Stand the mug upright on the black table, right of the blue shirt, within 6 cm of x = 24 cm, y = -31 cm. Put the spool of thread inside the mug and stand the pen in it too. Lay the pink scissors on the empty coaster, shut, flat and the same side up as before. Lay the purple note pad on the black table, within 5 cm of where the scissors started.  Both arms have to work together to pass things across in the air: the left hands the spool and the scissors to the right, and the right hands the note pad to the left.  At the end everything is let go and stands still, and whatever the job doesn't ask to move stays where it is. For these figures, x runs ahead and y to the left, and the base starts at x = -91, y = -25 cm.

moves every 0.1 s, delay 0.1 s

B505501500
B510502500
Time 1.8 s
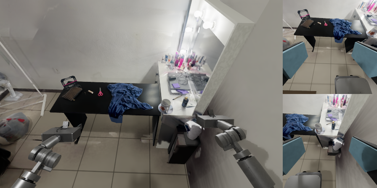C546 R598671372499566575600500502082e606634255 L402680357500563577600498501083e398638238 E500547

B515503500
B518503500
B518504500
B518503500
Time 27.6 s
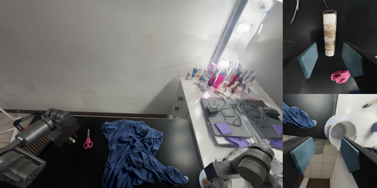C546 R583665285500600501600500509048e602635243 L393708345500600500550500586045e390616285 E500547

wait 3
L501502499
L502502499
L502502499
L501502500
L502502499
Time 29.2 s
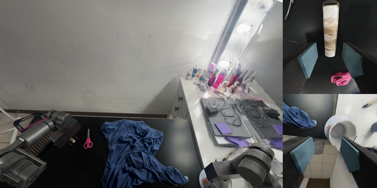C546 R583665285500600500600500509048e602635243 L394710345500600500550500587045e391616285 E500547

hold
L500501501501500500500
L500501501
L500502500
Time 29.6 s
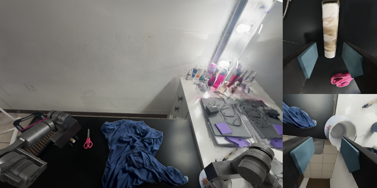C546 R583665285500600500600500509048e602635243 L394710345500600500550500587045e391616285 E500547

L501502500
L501502501
hold
hold
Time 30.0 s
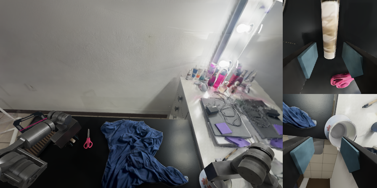C546 R583665285500600500600500509048e602635243 L394711345500600501550499587045e391616285 E500547

hold
L500499500
L500498499
hold
L500499500
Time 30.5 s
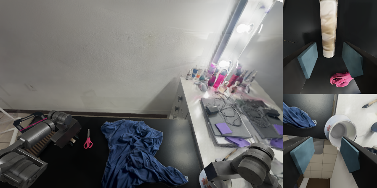C546 R583665285500600500600500509048e602635243 L395710345500600501550499587045e391616285 E500547

L500498500
L500499500500500500460
L500500500500500500460
L500500500500500500472
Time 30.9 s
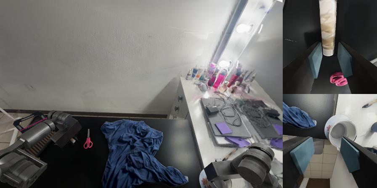C546 R583665285500600500600500509048e602635243 L395710345501600501550499586022e391617285 E500547

L500500500500500500484
L500500500500500500484
L500500500500500500484
L500480500
L500461500
L510461500
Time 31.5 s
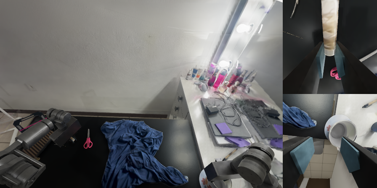C546 R583665285500600500600500509048e602635243 L395704345500600500550500586017e390617283 E500547

L521466499
L524467498
L524467498
L525467499
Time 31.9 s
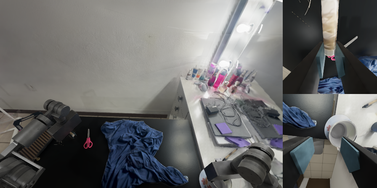C546 R583665285500600500600500509048e602635243 L402688344500600500549500587017e390619282 E500547

L525466499
L514481500
L504497501
hold
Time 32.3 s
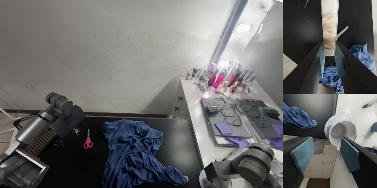C546 R583665285500600500600500509048e602635243 L410677344501600501550499587017e394618283 E500547

hold
R500503504e508499502
R501508512503499500500e528496506
R503515513504498499500e548490508
R506522503500500499500e557484509
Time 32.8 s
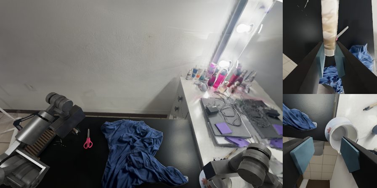C546 R582668288499600503599500510048e609633244 L410677344501600501550499587017e394618283 E500547

R508523494497502499500e551482507
R510516491497501499500e534486504
R507506495e514494500
R503502499
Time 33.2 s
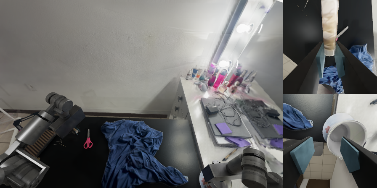C546 R585676286500600500600500509048e627627247 L410677344501600501550499587017e394618283 E500547

hold
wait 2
R498506499
R497512499
R498512499
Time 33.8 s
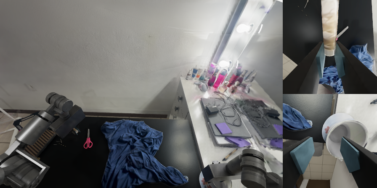C546 R584677286500600500600500509048e628627246 L410677344501600501550499587017e394618283 E500547

R500512499500500499500
R501513499e495504492
R501514499e495504492
R500508499
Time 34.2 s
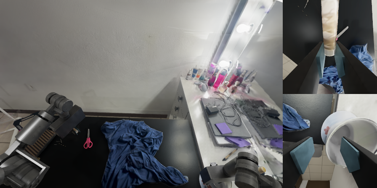C546 R584683286501600501600499509048e627628244 L410677344501600501550499587017e394618283 E500547

R501504500
R500505500
R500503500500501500460
R500501500499500500460
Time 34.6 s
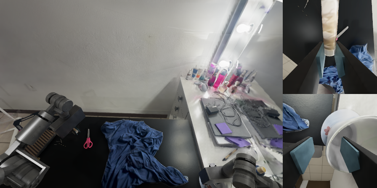C546 R584685286500600500600500508039e627628242 L410677344501600501550499587017e394618283 E500547

R500501500500500500468
R500500501500500500487
R500500500500499500493
R500500500500500500493
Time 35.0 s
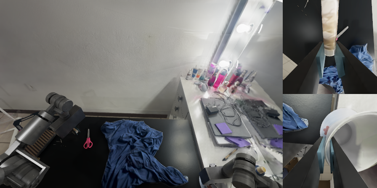C546 R585685286501600500600499508007e627628243 L410677344501600501550499587017e394618283 E500547

R500501500500500500493
R499483500
R500465499
R495465511
R490468520e475505529
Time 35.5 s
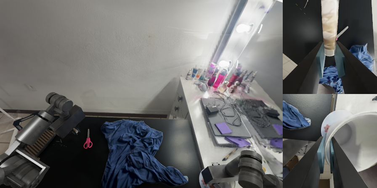C546 R585676286501600499600499509007e625628246 L410677344501600501550499587017e394618284 E500547

R489468521e471504531
R487469521
R493482513
R497496505
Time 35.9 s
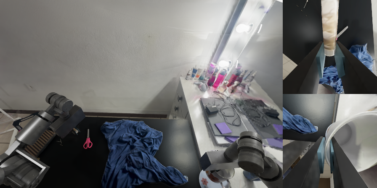C546 R580663294501600500600499509007e615629258 L410677344501600501550499587017e394618283 E500547

hold
hold
hold
R498501501e499500502
R492504505499499500493e497499506
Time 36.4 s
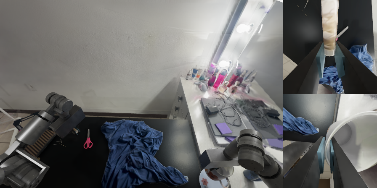C546 R580663295501600500600499509007e614629260 L410677344501600501550499587017e394618283 E500547

R485508510498497501493e494498511
R478511514498497502493e491497515
R473513517497497501493e489495519
R469515521497496501493e486492524
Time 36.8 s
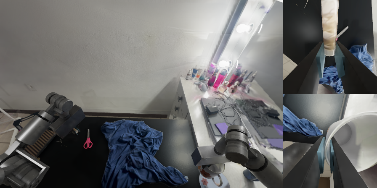C546 R572667299499600497599501512007e611627265 L410677344501600501550499587017e394618283 E500547

R468517524498496501493e485491525
R469518524498497501493e484489526
R470518526498498500493e483486527
R473517529e481484528
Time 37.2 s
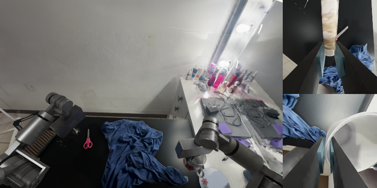C546 R558675309497600493599504517007e605623275 L410677344501600501550499587017e394618283 E500547

R477516531e482483526
R482514533500502499493e482482525
R487512535501503499493e482481523
R491510534503503499493e484482520
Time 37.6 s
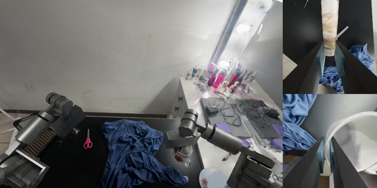C546 R548682323498600492599503515007e597615287 L410677344501600501550499587017e394618283 E500547

R495507533504504498493e486483517
R497503531504504498493e487484515
R499501527503503499493e489487511
R501500520503502499493e492491508
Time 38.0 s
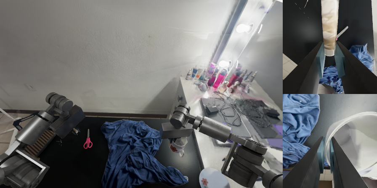C546 R546685337499600498599501510007e591609293 L410677344501600501550499587017e394618283 E500547

R501500511e496495504
R500500504e498498502
hold
hold
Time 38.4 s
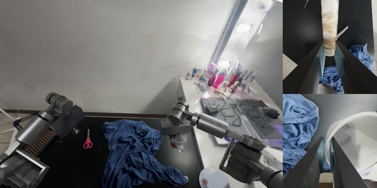C546 R546685341500600500600500509007e589606295 L410677344501600501550499587017e394618283 E500547

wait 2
R500506500e499502499
R500516499e495504496
R501518498e494505496
R500509498e497502498
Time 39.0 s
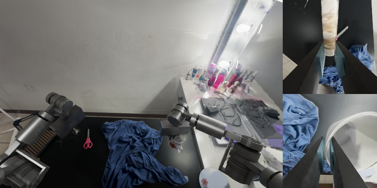C546 R546689341500600500600500509007e588607295 L410677344501600501550499587017e394618283 E500547

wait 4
R500501500
R500502500
R500503500500501500493
R500503501
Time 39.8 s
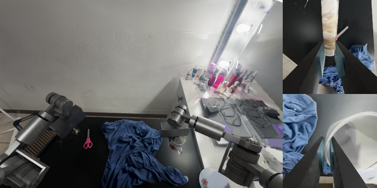C546 R546691340500600500600500508007e587608294 L410677344501600501550499587017e394618283 E500547

R500502500
R500502500
R500502500
R500502500
